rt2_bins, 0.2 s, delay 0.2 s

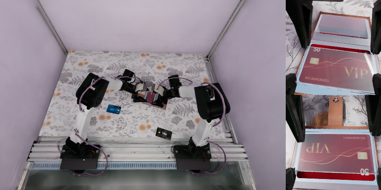R 340 -108 21, 17 67 -72, 97 -25 -1, 92. L 358 -54 20, -15 -87 -47, -99 16 2, 87. Camera -110 4 850, 49 -4 -87, 0 -100 4

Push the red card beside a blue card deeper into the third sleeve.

0 127 128 128 128 128 128 0 128 128 128 128 128 128 17
